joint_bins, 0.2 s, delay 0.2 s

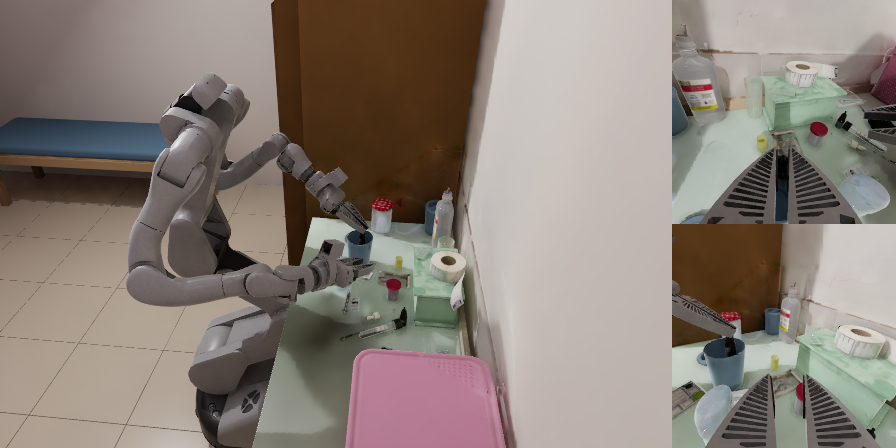R joints -98 -37 10 -126 18 -19 44, 457 -106 157, 57 73 -36, 81 -58 9, 39. L joints 97 7 8 -159 -6 76 -7, 438 81 160, 75 -33 -57, -34 -94 10, 13. Camera 490 -1305 1122, -8 82 -56, 99 10 0

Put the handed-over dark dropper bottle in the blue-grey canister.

117 134 135 128 128 133 125 99 122 128 133 140 130 131 132 0
